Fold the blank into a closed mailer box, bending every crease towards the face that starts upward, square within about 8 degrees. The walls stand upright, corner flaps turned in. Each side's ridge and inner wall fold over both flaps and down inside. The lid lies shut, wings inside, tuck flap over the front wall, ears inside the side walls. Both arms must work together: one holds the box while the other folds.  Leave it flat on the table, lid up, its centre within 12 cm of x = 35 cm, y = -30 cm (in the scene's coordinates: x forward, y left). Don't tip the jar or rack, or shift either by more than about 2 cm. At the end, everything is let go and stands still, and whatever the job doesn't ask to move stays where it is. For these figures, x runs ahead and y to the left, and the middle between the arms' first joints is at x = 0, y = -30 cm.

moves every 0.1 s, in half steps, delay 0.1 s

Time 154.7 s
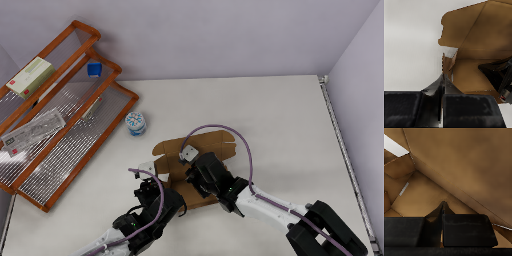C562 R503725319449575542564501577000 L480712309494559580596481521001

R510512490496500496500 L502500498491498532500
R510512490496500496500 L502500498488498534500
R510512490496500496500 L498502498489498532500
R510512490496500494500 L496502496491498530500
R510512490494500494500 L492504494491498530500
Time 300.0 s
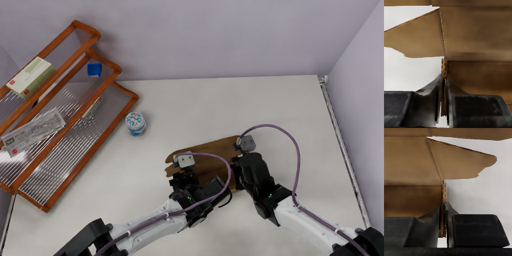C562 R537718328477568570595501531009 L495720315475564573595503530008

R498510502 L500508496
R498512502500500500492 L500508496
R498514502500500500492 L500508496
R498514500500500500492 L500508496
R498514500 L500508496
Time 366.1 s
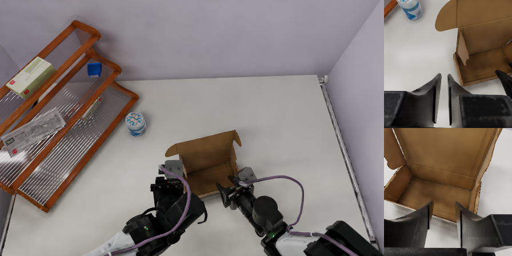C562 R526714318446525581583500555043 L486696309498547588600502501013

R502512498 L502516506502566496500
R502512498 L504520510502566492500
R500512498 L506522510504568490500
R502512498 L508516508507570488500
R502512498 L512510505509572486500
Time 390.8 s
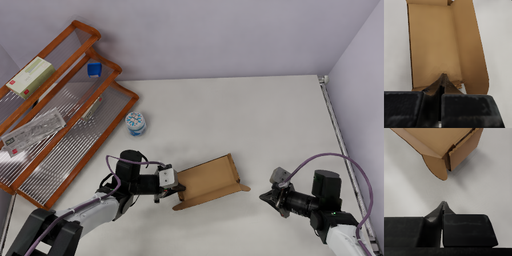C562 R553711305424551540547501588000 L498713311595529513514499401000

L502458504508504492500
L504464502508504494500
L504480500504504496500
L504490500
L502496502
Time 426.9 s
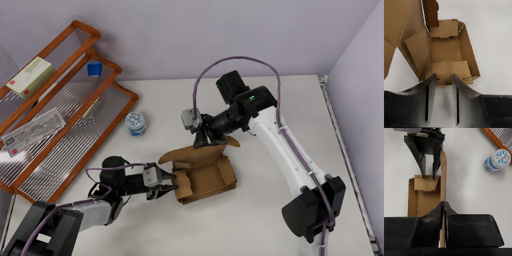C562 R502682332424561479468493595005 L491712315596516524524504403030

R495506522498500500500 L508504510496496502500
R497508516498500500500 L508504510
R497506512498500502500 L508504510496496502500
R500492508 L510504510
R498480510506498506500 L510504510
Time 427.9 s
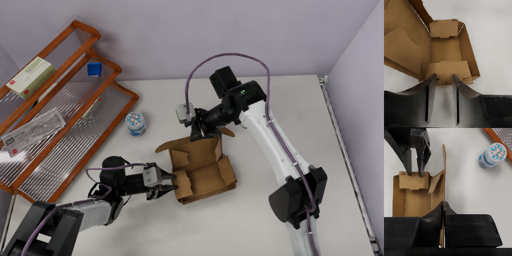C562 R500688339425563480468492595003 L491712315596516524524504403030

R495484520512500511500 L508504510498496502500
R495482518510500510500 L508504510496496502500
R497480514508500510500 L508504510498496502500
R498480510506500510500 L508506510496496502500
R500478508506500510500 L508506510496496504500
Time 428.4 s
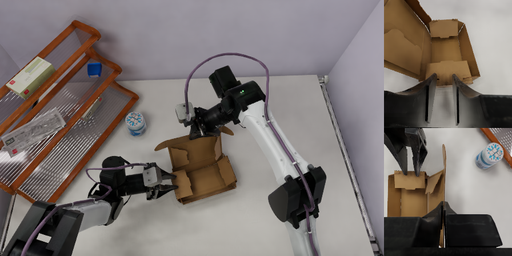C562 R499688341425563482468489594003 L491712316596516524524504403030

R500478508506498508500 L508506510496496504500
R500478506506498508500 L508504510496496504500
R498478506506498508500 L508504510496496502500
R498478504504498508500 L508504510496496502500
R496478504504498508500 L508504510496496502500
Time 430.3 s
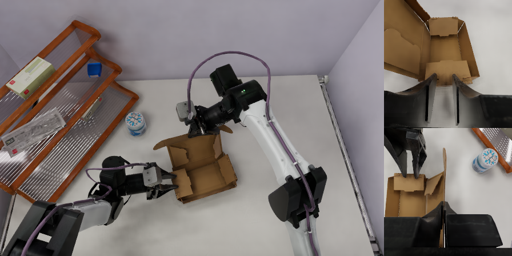C562 R498687342423561482468486594003 L491712316596515524524504403030

R509496472492500496500 L508506506496496502500
R511494468492500496500 L508506506496496502500
R512496464490500496500 L508504506
R512496460490500496500 L508506506496496504500
R512500459488500493500 L508506506496496504500
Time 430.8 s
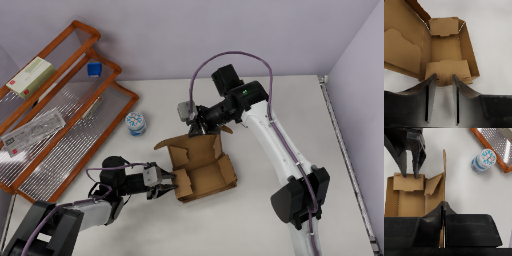C562 R499685341422560483468485594003 L491712316596516525524504403030

R510510462486500491500 L508506506496496502500
R510518466484500491500 L508504506
R509524468482500489500 L508504506
R509524468482500489500 L508506506496496504500
R508524466482500489500 L508506506496498504500
R510524466482500489500 L508506506
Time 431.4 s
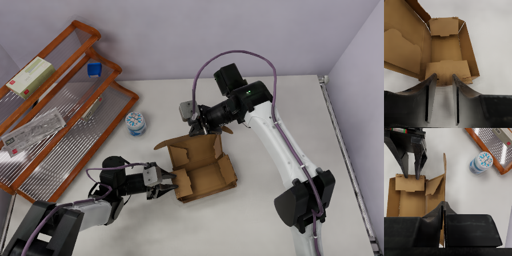C562 R499683341421559484468483593003 L491712316596516525524504403030

R509524470484500491500 L508504506
R509518474486502491500 L508504506
R507512480490502494500 L508504506
R505512484490502494500 L508504506
R503512488492502494500 L508504506
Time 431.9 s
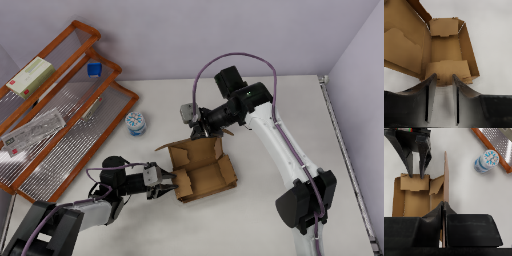C562 R501684338422560482468487594004 L491712316596516525524504403030

R502512492492502496500 L508504506
R500512494494500496500 L508504506
R500512494494500496500 L508504506
R500512494496500496500 L508504506
R500510496 L508504506
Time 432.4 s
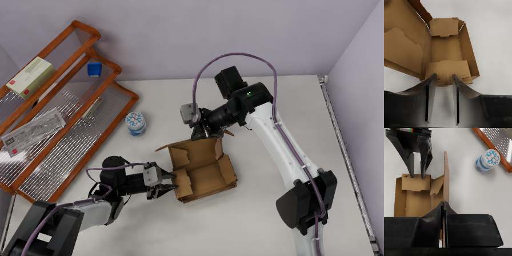C562 R501684338422560482468488594004 L491712316596516525524504403030

R500510496 L508504506
R500510496 L508504506
R500510498 L508504506
R500510498 L508504506
R500508498 L508504506
R498508500 L508504506
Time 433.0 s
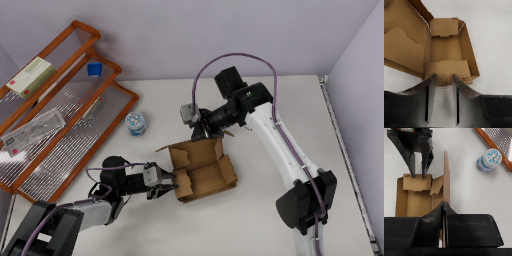C562 R501684337423560481468489594004 L491712316596516525524504403030

R498506504 L508504506
R498504506 L508504506
R498504506 L508504506
R498504506 L508504506
R498502504 L508504506
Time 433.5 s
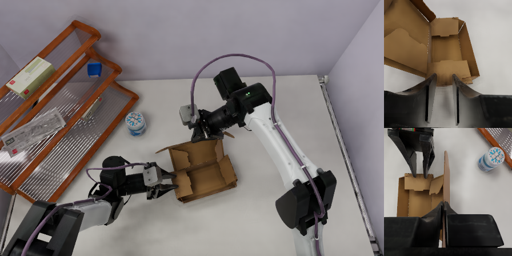C562 R501685337423561481468490594004 L491712316596516525524504403030

L508504506
L508504506
R500500502502500502500 L508504506
R500498502506500502500 L508504506
R495498514514500505509 L508504506
R493492520520500509509 L508504506
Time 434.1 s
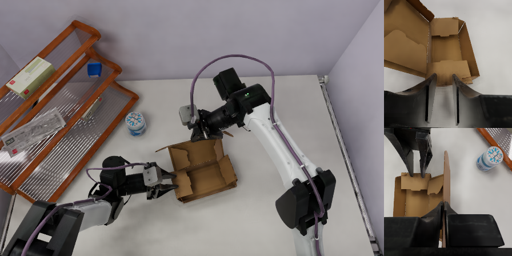C562 R501687338423561482468489594006 L491712316596516525524504403030

R491480524524500509509 L508504506
R486460539533500516500 L508504506
R486444543537500516505 L508504506
R484436547539500518500 L508504506
R500420546541500520500 L508504506
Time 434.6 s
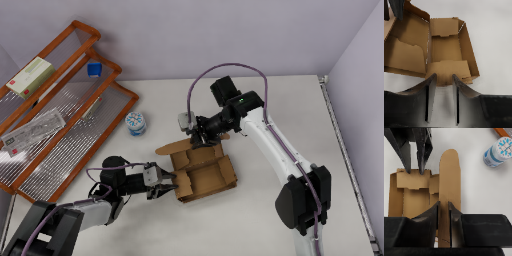C562 R501695338425563480468491594017 L491712316596516525524504403030

R514406543541498520500 L508504506
R528394539543498520500 L508504506
R538384542545498520500 L508504506
R546382540543500520500 L508504506
R548386536541500520500 L508504506
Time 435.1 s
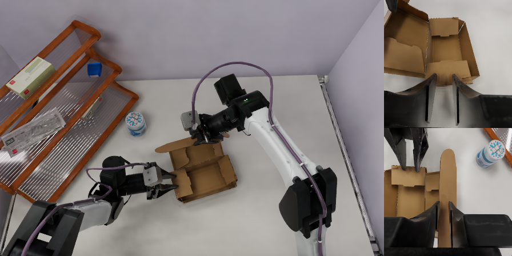C562 R503691340423562486468482593019 L491712316596516525524504403030

R545406516527512515508 L508504506
R542422496513524513508 L508504506
R541432488503536512508 L508504506
R534426498503544512500 L508504506
R536426510504550510506 L508504506
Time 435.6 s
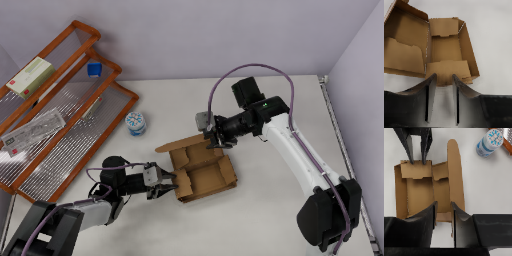C562 R512688336422562492478486597028 L491712316596516525524504403030

R537430514502554510500 L508504506
R539436514500554508506 L508504506
R541440514498556508500 L508504506
R541440516500556508506 L508504506
R541442514498556508500 L508504506
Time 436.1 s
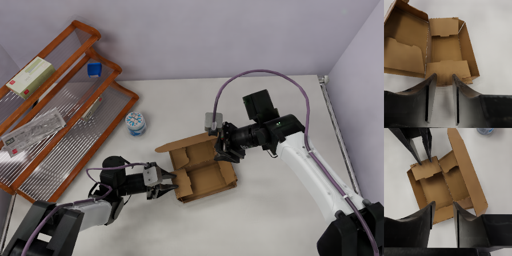C562 R518688329424565504507502600036 L491712316596516525524504403030

R540454510508558506506 L508504506
R536466508516560507500 L508504506
R536476504522562507506 L508504506
R530474511528562507500 L508504506
R521470517534562508506 L508504506
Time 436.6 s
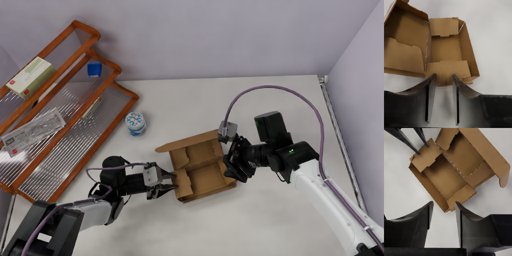C562 R527694320433571520540512591044 L491712316596516525524504403030

R519470521534562508500 L508504506
R521472523534562508506 L508504506
R525470525534564508500 L508504506
R525472523534564508506 L508504506
R525472521534566510500 L508504506
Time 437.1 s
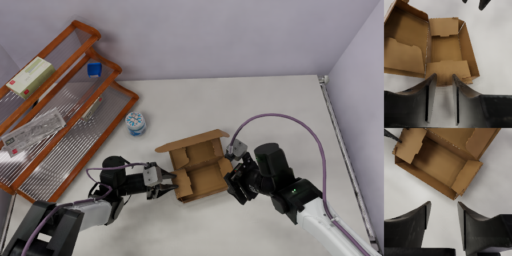C562 R532702311448575540567507574053 L491712316596516525524504403030

R519476525532560509500 L508504506
R515480531532556511500 L508504506
R508480536530548511500 L508504506
R504478538530542511500 L508504506
R498468540529536513500 L508504506
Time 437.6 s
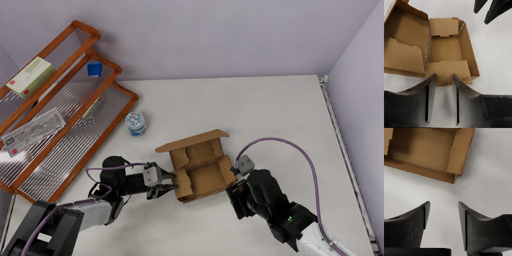C562 R537710305465577553584501554055 L491712316596516525524504403030

R494454546531528515500 L508504506
R492452546529524515500 L508504506
R490452546529522515500 L508504506
R488454541529520515500 L508504506
R488458540527518515500 L508504506
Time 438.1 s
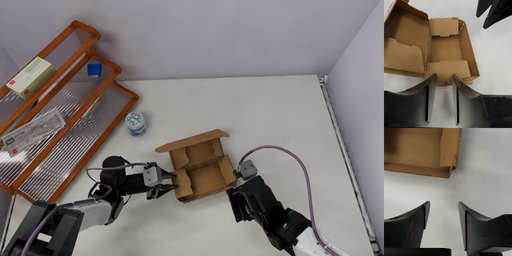C562 R539715303475577558591498542055 L491712316596516525524504403030

R488458540527518515500 L508504506
R488458541527518515500 L508504506
R486456541527514515500 L508504506
R486452543525512515500 L508504506
R484448545525510515500 L508504506
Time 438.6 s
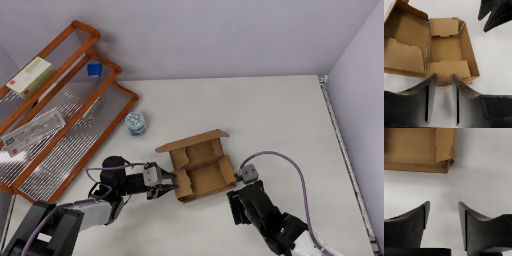C562 R540717302479577560593498536055 L491712316596516525524504403030

R482446547525508515500 L508504506
R482446545525506515500 L508504506
R482446545525504513500 L508504506
R482448543525504513500 L508504506
R484454537522504511500 L508504506
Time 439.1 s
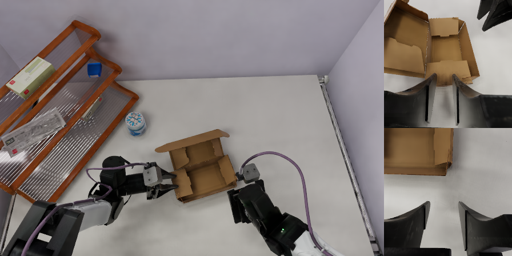C562 R539716303479575563594498534055 L491712316596516525524504403030

R487464529516502509500 L508504506
R489476520510500506500 L508504506
R493484514506500504500 L508504506
R496488510 L508504506
R496490506 L508504506
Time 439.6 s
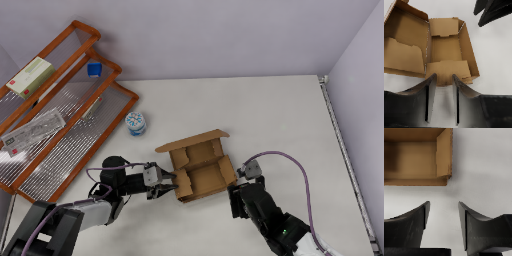C562 R538712307477569569595500532055 L491712316596516525524504403030

R498494502 L508504506
L508504506
R502502498 L508504506
R502504496 L508504506
R502504496 L508504506
R502504496 L508504506
R502504496 L508504506
R502504496 L508504506
R502504496 L508504506
R502504496 L508504506
R502504496 L508504506
R502504496 L508504506
R502506496 L508504506
R500514504 L508504506
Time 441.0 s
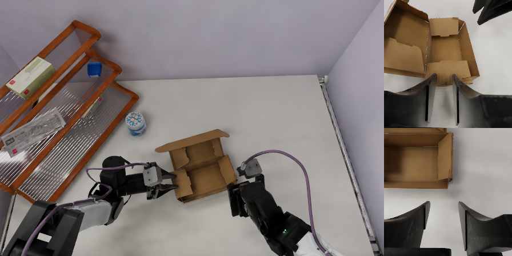C562 R537710307476567570595500532055 L491712316596516525524504403030

R498524510500500498500 L508504506
R495532516 L508504506
R491540520502500498500 L508504506
R491538520 L508504506
R493532518 L508504506
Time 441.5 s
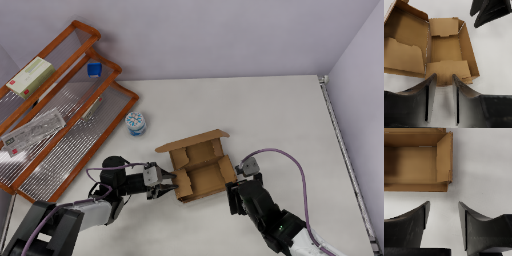C562 R537712309477568570595499532055 L491712316596516525524504403030

R497528516 L508504506
R497530514 L508504506
R497528512 L508504506
R495524512 L508504506
R495518514 L508504506
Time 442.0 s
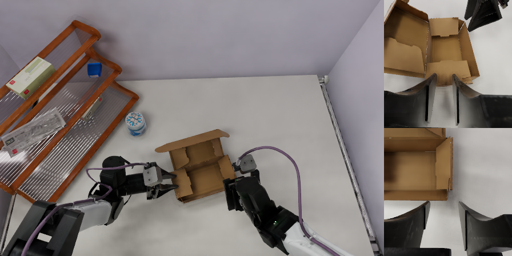C562 R536716313478567571595498531055 L491712316596516525524504403030

R491514516 L508504506
R487510517 L508504506
R483504521 L508504506
R483498523 L508504506
R481494523504498504500 L508504506
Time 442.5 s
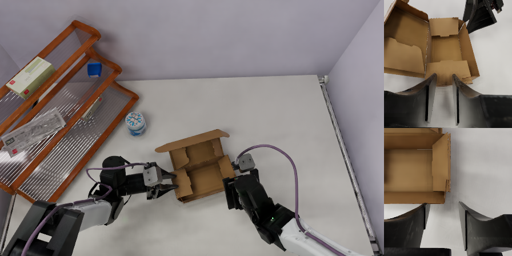C562 R536718314479569569595497531055 L491712316596516524524504403030

R481492523506498506500 L508504506
R481492525506498506500 L508504506
R481490523506498506500 L508504506
R481490523506498506500 L508504506
R481488521506498506500 L508504506
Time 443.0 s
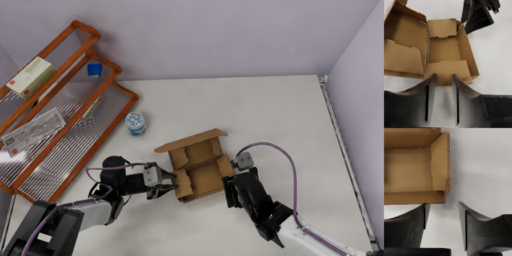C562 R536719315480570569595496532055 L491712316596516524524504403030

R481488519506500508500 L508504506
R481488519506500508500 L508504506
R481490517506500508500 L508504506
R481490517506500508500 L508504506
R485490513506500506500 L508504506
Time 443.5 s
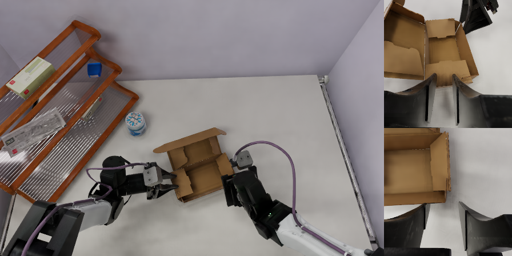C562 R535718316479569569595497532055 L491712316596516524524503403030

R494496506 L508500508
R500504496 L508500508
R504508492 L508498508
R506510492 L508498508
R506510492 L508498508
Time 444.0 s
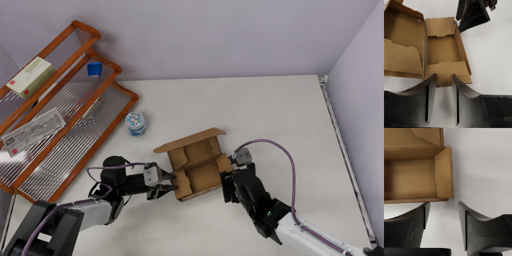C562 R533717319477566572595499532055 L491713316596517524524502403030

R506508494 L508498508
R506508494 L508498508
R506508494 L508498508
R506508494 L508498508
R506508494 L508498508
R506508494 L508498508
R504508494 L508498508
R504506494 L508498508
